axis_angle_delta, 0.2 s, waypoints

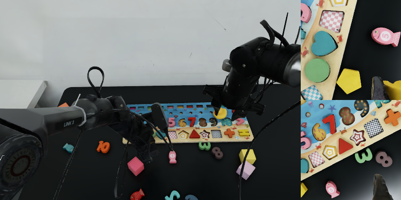R 390 -152 182, 17 -3 -98, -50 -87 -6, 35. L 353 51 86, 9 -40 -91, -98 -22 0, 36. Camera 26 40 642, 68 2 -73, -3 -100 -5

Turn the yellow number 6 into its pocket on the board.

right position: -1.1 1.2 4.4; rotation: 0.82 0.26 0.50 13.0; gripper: 3.4
left position: 1.1 -2.6 6.8; rotation: -0.83 -0.48 -0.29 10.3; gripper: 0.0
